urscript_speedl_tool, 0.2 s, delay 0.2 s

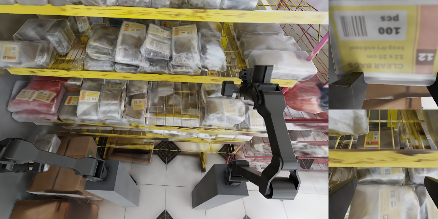R 329 573 506, 3 62 78, 100 1 -5, 86. L -714 961 266, 3 96 26, 100 -2 -2, 57. Camera 867, 0 83 56, 100 0 0

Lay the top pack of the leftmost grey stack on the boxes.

speedl(in_tool([0.000, 0.000, 0.000, 0.00, 0.00, 0.00]), a=5) # right
rq_move(0) # right
speedl(in_tool([0.049, -0.004, 0.134, -0.01, 0.22, 0.00]), a=5) # left
rq_move(206) # left
